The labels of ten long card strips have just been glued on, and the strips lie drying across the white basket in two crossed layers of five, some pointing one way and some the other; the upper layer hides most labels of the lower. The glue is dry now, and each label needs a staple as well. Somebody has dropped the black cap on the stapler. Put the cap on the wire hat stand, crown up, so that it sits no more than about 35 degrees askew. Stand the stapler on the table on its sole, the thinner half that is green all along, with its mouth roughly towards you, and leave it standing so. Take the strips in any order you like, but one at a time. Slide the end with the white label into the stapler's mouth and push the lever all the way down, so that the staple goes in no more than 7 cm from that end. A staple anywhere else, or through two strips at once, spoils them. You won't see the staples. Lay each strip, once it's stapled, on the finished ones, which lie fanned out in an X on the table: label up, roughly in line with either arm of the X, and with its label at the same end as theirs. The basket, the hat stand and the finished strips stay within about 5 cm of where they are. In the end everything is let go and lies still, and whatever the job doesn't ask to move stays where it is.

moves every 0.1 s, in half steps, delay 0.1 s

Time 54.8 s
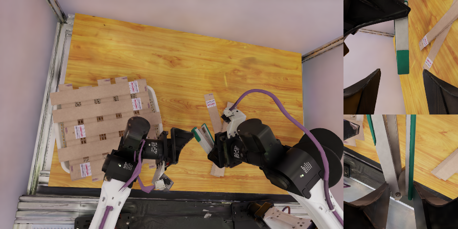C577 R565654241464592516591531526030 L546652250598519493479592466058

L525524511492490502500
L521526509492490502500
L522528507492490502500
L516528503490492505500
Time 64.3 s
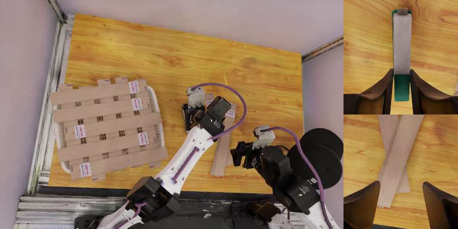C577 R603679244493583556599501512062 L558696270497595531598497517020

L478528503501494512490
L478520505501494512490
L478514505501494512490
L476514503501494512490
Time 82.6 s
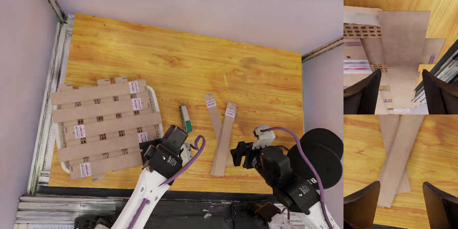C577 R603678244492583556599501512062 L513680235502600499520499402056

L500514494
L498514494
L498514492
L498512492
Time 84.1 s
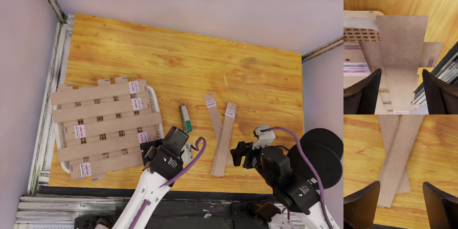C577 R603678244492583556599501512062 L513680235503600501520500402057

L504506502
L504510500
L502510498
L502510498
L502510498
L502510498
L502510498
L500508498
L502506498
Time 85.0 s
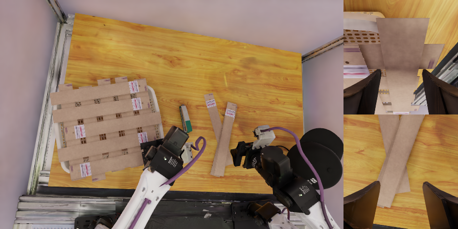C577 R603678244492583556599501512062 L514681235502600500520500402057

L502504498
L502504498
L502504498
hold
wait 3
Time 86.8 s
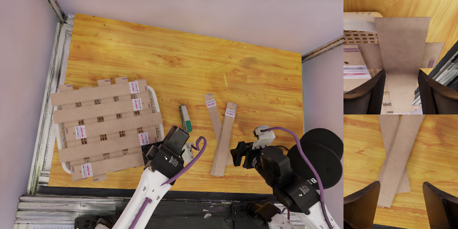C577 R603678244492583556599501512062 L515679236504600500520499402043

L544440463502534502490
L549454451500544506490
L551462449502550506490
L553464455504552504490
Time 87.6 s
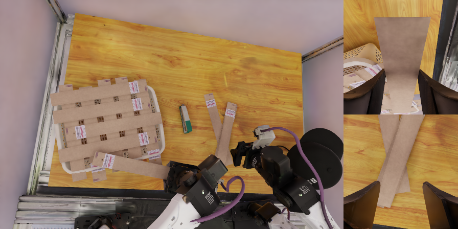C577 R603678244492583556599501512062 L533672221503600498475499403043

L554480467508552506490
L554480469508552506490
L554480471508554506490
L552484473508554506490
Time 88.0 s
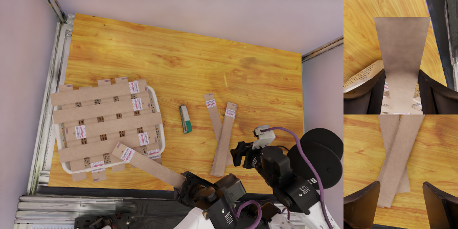C577 R603678244492583556599501512062 L543672213502600498450499413043

R496502500498498500481 L550486471508554506490
R490502503498498500481 L552486471508554504490
R486504503496498500467 L552490469508554504490
R480502505496498500480 L550494469508554504490
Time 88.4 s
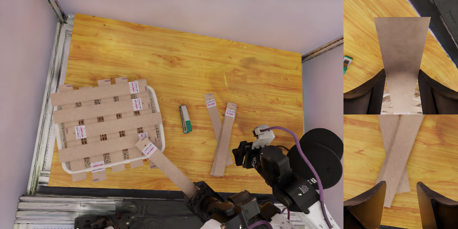C577 R603679244493583555599501512042 L553673206500600497429498430043

R474498508496498500470 L548506469506554504490
R466498508496498502482 L546516467506556502490
R453502511492496500487 L540530468504554500490
R441508514488496501500 L538542466502552496490
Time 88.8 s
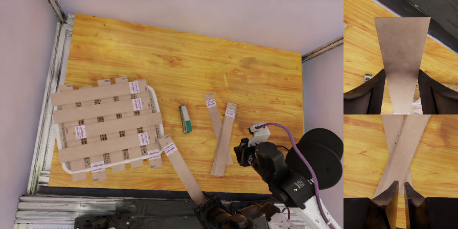C577 R599680246492585552599501513006 L561677197497600497411496455043

R447508513490496501500 L529542474502540496490
R439510514488496499500 L518556471500536498490
R431512514484496499500 L518562469498534496490
R417510519482496499500 L516568463496534494490
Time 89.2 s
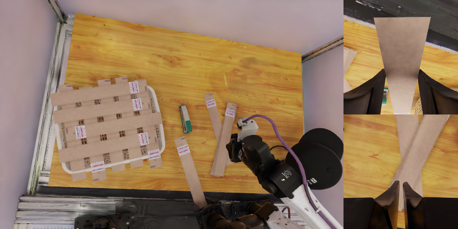C577 R592682248492588547599500516005 L563684193497600496405496470043

R413516517480496499500 L518564469496530492490
R415518511478496497500 L519558479498524492490
R416516509478494497500 L517552489500518492490
R422516507480494497500 L516544499502512494490
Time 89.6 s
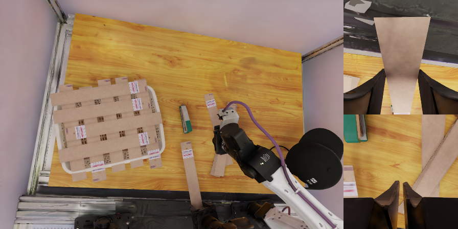C577 R578684254492591540598500520005 L563695187497600493401496484043

R436516500480496497500 L512536505502508496490
R448514495482496497500 L511528509502504496490
R457510492484498497500 L505522510
R465508490486498497500 L503518510
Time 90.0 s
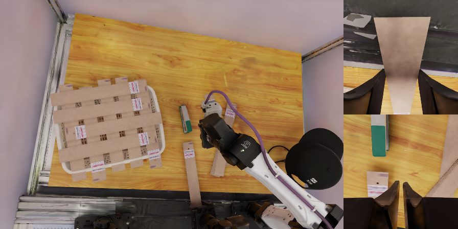C577 R566687258491594533597501523005 L565702186498600493401498488043

R473508488486498497500 L501510510
R477506487488498497500 L501506510
R479506487490498497500 L499502510
R481506487490498497500 L497500510
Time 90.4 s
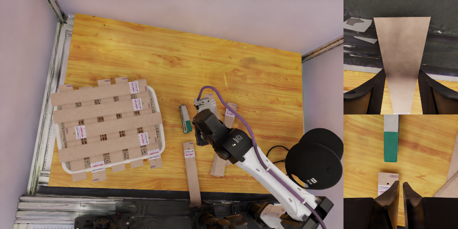C577 R563688258492595530597501524005 L565703186499600493401499488043

R479506487490498499500 L497500510
R479506487490498499500 L494500508
R485506487492500498500 L494500508
R491504485492500498500 L496500506
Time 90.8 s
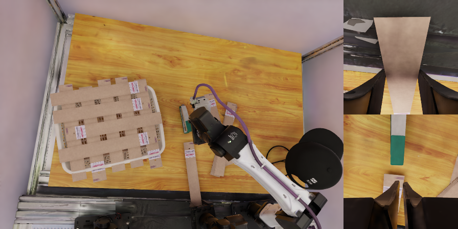C577 R560688259492596528597501525005 L566703186500600493401499489043

R495502484494500498500 L496498506
R495502484494500498500 L498498506
R495502486 L498498506
R495502486 L498498506
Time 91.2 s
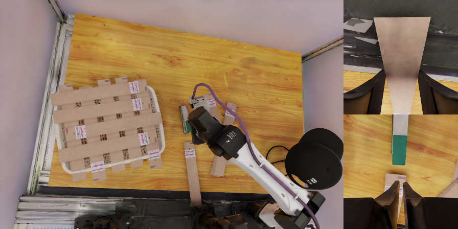C577 R560688259492596527597501524005 L566703187500600493401499489043

R495502488 L498498506
R497502490
R500500496
hold
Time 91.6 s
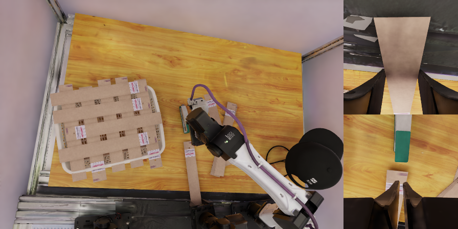C577 R559689257493597525597501525005 L565703187500600493401499489043

hold
hold
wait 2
R497502518 L499496516
R494504534 L498494532
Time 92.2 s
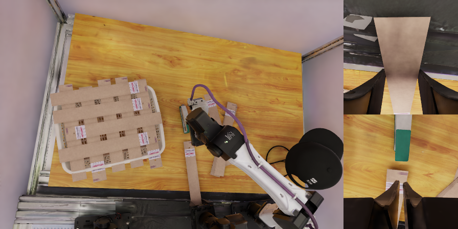C577 R559689257493597524597501525005 L565703188499600494401499489043

R494504532 L498494530
R498506532 L502494530
R506504530 L505496522
R504500534 L505496522
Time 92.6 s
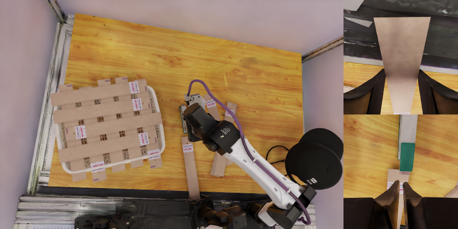C577 R556689261492597525597502524005 L564703192499600494401498487043

R506502526 L507496518
R507502520 L507498516
R507502518 L509500512
R505502520500498498500 L509502512
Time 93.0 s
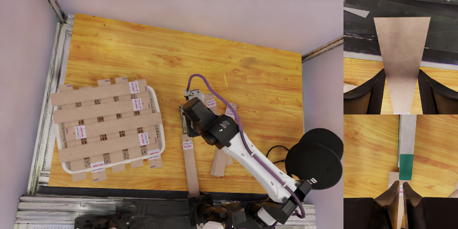C577 R556690265492597525597502523005 L564703195499600493401498488043

R505502522 L509504512
R507504522 L509504514
R507502518 L511502509
R509500512 L510500507
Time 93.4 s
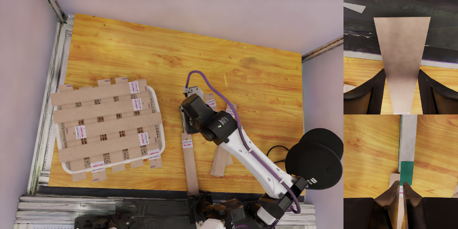C577 R555690268492597525597502523005 L563704197498600493401497488043

R510500505 L512500503
R510498503 L512498501
R508500506 L512498501
R508498506 L512498501
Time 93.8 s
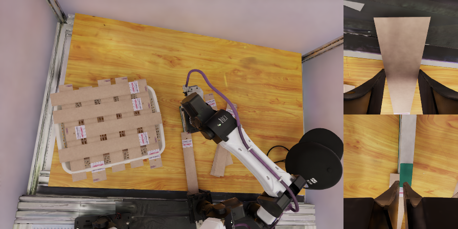C577 R555690268493597525597501523005 L563704197498600493401497488043

R508498506 L512498501
R506500504 L512498501
L512498501
L510496501
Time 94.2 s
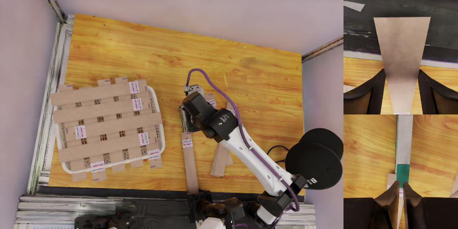C577 R556690269493597525597501524005 L564704197498600493401497488043

L508496502
L504496500
hold
hold
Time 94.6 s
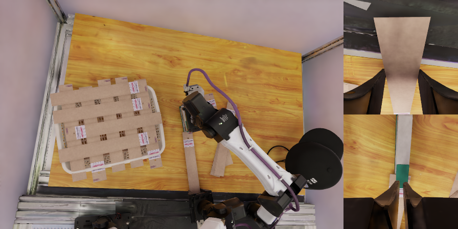C577 R556690269493597525597501524005 L565704197499600494401499489043

hold
R500504498 L499498510
R500508500 L497498518
R502512500 L496498530
R502518500 L494498536
R504522500 L492500539
R504522500 L490504535
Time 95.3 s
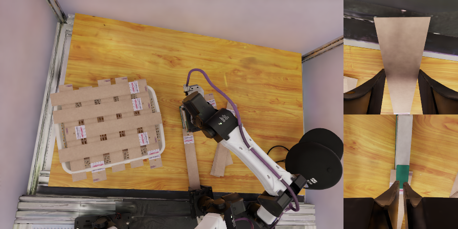C577 R556691269493597524597501524005 L565703202501600494401500488043

R502516502 L489506525
R500510504 L489508519
R502506504 L491510517
R502506502 L491510515500502504490
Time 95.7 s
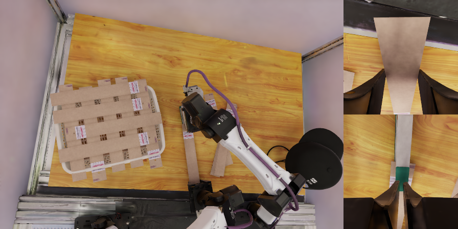C577 R556693269493597524597501524005 L564704206501600494401500488043

R502506502 L491510515
R504506500 L493512510504502504490
R504506500 L494516508506500504490
L494520506506500504490
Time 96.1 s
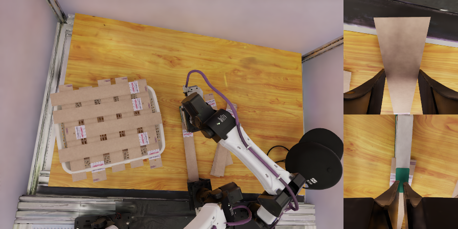C577 R557694269494597524597500524005 L564705208500600495401499489043

R500496502 L492518504
R498492502 L490516501
R498492502 L488514499
R498492500 L486514495
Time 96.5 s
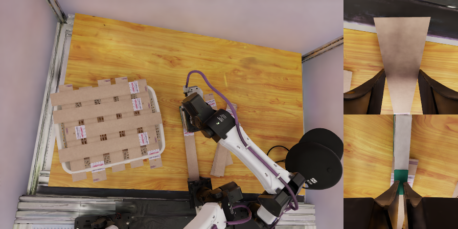C577 R557694269494597524597501524005 L565705209501600496401500489043

R498492500 L486514495
R498492500 L484514495
R498494500 L484514495
R498494500 L486512495
R498494500 L492506496
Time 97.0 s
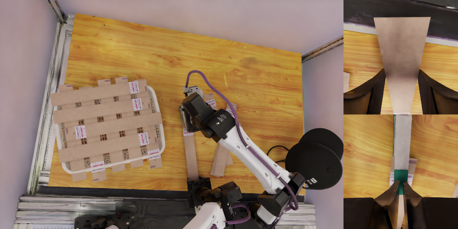C577 R557694269493597524597501524005 L564707209500600497401499489043

R498494500 L496504498
R498494500 L496502498
R498494500 L496502498
R498494500 L496502498
R498494500 L496502496
R498494500 L496502496
R498494500 L496502496
R500494502 L496500498
R500494502 L496500498
R500496502
L498500496
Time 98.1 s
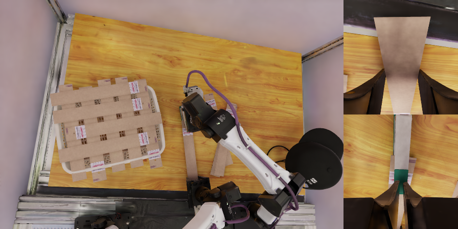C577 R557694269493597524597501524005 L564707209499600497401499489043

L498500496
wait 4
R502510496
R502524494
R502536492
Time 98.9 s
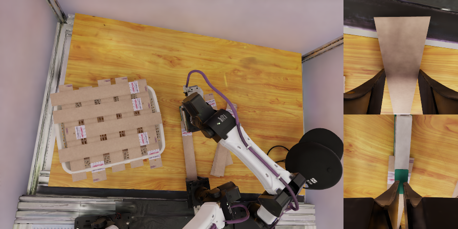C577 R557694269493597525597501524005 L563707209498600497401498488043

R503552490
R505564488
R505570490
R507580490
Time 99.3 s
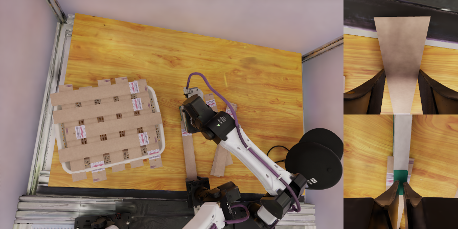C577 R557697268491596526597502524005 L563707209498600497401498488043

R508582494
R508582496498502496500
R510590495496502494500
R510600495496502492500
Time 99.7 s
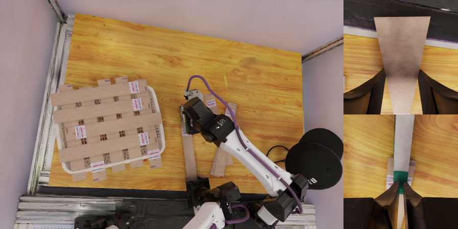C577 R557699268489596526597504525005 L563707209498600497401498488043

R510610493496502492500
R512620493493502490500
R512628493493502490500
R512634495491502488500
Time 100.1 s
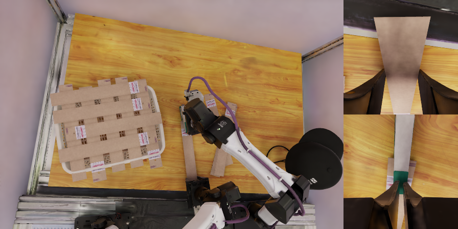C577 R557699268488595528597505525005 L563707209498600497401498488043

R512636495491502488500
R512640497491502488500
R510644497491502488500
R510648497491502488500
R508650498491502488500
R508652500491502488500
R508656500491502488500
R508658502491502488500
R508660502491502488500
R508664502491502488500
R506664502491502488500
R506666504491502488500
R506668504491502488500
R506668504491502488500
R506666504493502490500
R500500500500500500500
hold
R502512498
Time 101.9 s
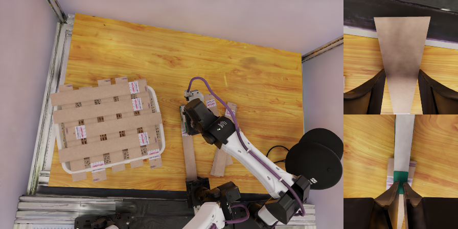C577 R557699268488595528597505525005 L563707209498600497401498488043

R502516498
R502520498
R502522498
R502522498
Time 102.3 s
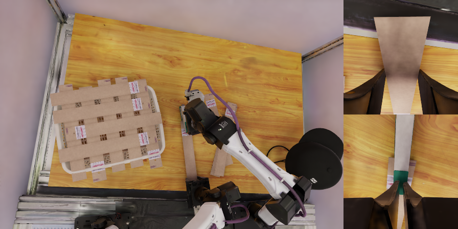C577 R557698268488595529597505525005 L563707209498600497401498488043

R502522498
R502502498494500492500
R502482498489502489500
R524462499489504487500
R550458499489508487500
R582462491487510487500
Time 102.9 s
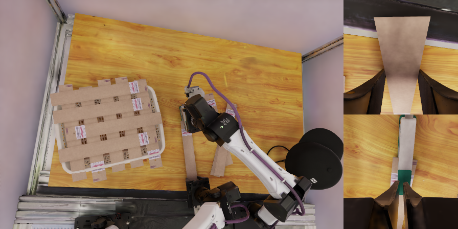C577 R556692269488595528597505524005 L563707209498600497401498488043

R598454496489512489500
R574452500496508492500
R566438498500506496500 L503494482
R564434494500504498500 L506490464498500498490
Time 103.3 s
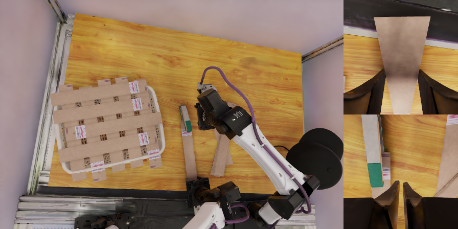C577 R568690270495597523598501517005 L563707209498600497401498488043

R572436494500504498500 L512486439
R578434495500506498500 L517482421496500498490
R576440498500506498500 L527476412
R566448492498504498500 L535472414
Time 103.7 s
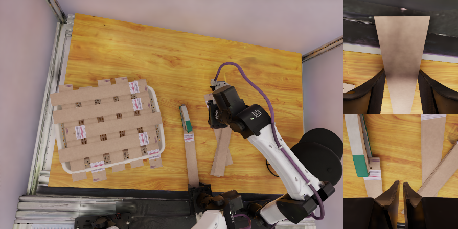C577 R579681272496597524599501513005 L566707199499600495400498491043

R543464487 L527472442
R535468488 L541472476500492500490
R533464490498500500500 L548476503500492504490
R529464490 L547478515502492506490
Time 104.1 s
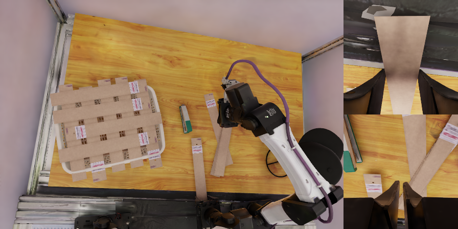C577 R584679271498597522599500512005 L575703191502600493400502491043

R528462492 L538480540504492500490
R522462495502502502500 L518484563504490498490
R518462495 L517484585506490494490
R514466497 L514488573506492496490
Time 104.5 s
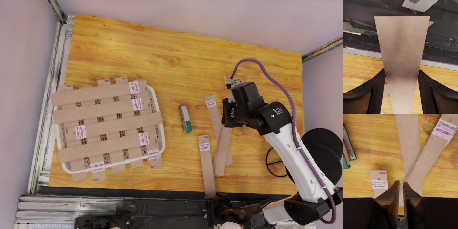C577 R587678271498598521599499511005 L581701195505600493401504488043

R514468497 L520488573508496494490
R514468497 L526488571507498490490
R514468495 L535486582509498487490
R512468497 L526486571507498490490
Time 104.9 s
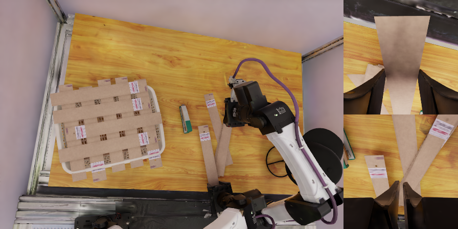C577 R589677271498598521599499511005 L585700205510599494402508483043

R510466497 L529486580509496487490
R510468497 L533486580509496485490
R510468495 L543484588509496481490
R510470495 L537484576509498483490
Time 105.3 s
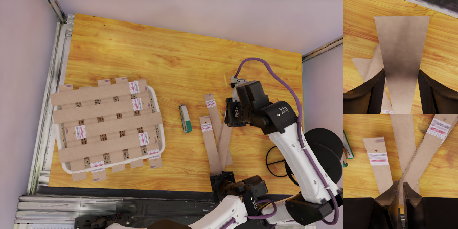C577 R590676271498598521599500511005 L589700218516599496403515479043

R510470495 L535484580509496485490
R510470495504502502500 L537484580509498485490
R510470497 L543482584509496483490
R510470497 L530486570509498487490
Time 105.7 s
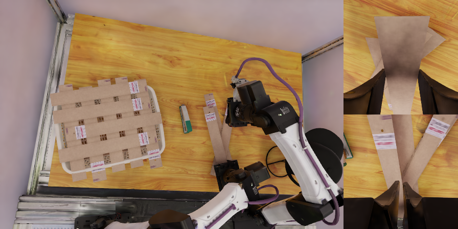C577 R590676271498598521599499511005 L594699227523597499405522477043

R508470498 L522490565507496490490
R508472498 L521490555507498490490
R508472496 L525490551507498490490
R508472496 L521492547508498492490
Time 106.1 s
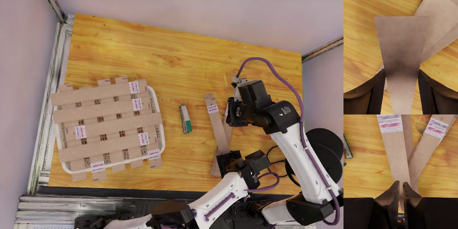C577 R591675271498598521599500510005 L598699236528596500407527475043

R506474498 L516490541508498492490
R504482498 L512496531508500494490
R502494500 L507500524508500496490
R502506498 L509506519508500496490
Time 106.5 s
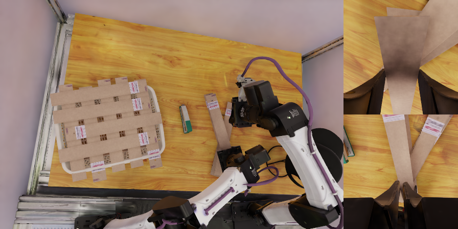C577 R592671271497597524600500510005 L599699239530595501408529475043

R502508500 L507512520506500496490
R500508500 L505518518506500498490
R500508500 L501520516
R500508500 L497520514
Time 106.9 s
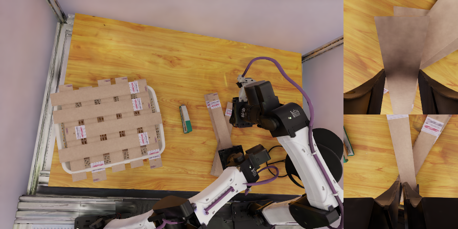C577 R592671271497597524600500510005 L601699240532595502409532475043

R500508500 L495516512
R500506500 L493514512504498502515
R500506500 L493510512504498502515
R500506500 L493512512504498502514
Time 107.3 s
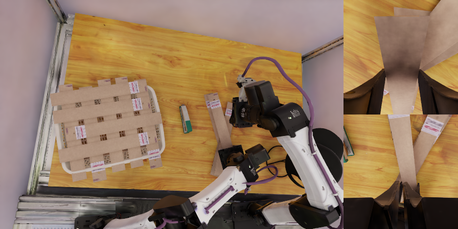C577 R592671271497597524599500510005 L601700241533595502409532475049

R500506500 L493506512
R500506500 L495502510
R500506500 L496500508
R500506500 L498498504
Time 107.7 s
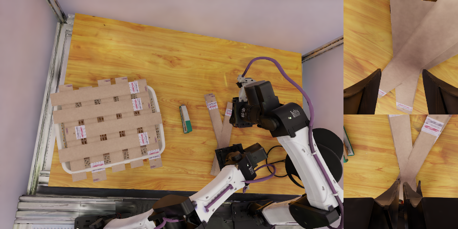C577 R592671271497597523599500510005 L600702242532595503409532475056

R500506500 L500496502
R500506500 L500496502
R500506500 L500496500
R500506500
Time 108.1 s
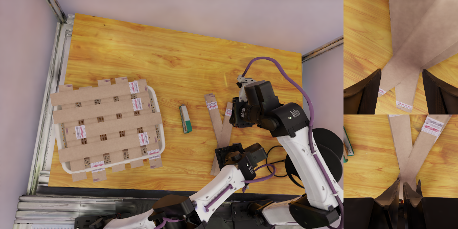C577 R592671271497597523600500510005 L600702242532595504409532475056

R500504500 L500496498
L502496498
L500496498
hold
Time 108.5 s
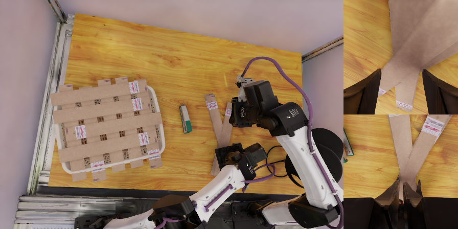C577 R592671271498597523600500510005 L600702242532595504409532475056

hold
L496474498
L490450499498498500500
L464436498496488502500
L442420501496480502500
L430414504496474500500
L414412507496470500500
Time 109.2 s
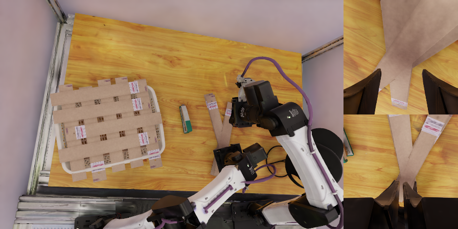C577 R592671271498597523600500510005 L596700241528596503408528472056

L408416507496466498500
L404430506494464500500
L428448502494472500500
L430450502494472500500
